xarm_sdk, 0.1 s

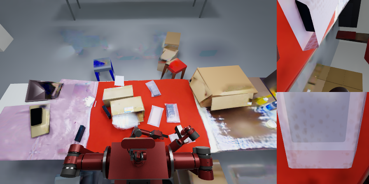R 235 -383 84, 0 1 -100, -96 -28 0, 92. L 240 -252 89, -14 -93 -34, -6 -33 94, 75. Camera -90 -1 1381, 55 0 -83, -1 -100 0
right.set_servo_cartesian([234.9, -382.6, 83.8, 179.9, 0.5, -73.9])
right.set_gripper_position(850)
left.set_servo_cartesian([240.3, -251.8, 88.6, 109.7, -0.2, -8.7])
left.set_gripper_position(689)

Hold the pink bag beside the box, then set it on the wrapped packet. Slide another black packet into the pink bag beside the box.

right.set_servo_cartesian([234.6, -381.7, 86.7, 180.7, 0.3, -74.2])
left.set_servo_cartesian([242.0, -252.8, 91.3, 109.6, -0.2, -8.5])
left.set_gripper_position(680)
